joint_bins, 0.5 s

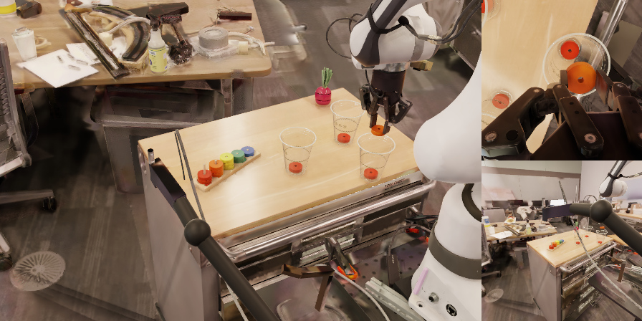R joints -20 2 3 -146 -1 148 -125, 427 -131 156, 0 1 -100, -94 -35 0, 36. Camera -492 669 913, 73 -34 -59, -42 -91 0

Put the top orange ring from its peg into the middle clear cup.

128 148 127 128 123 156 130 76
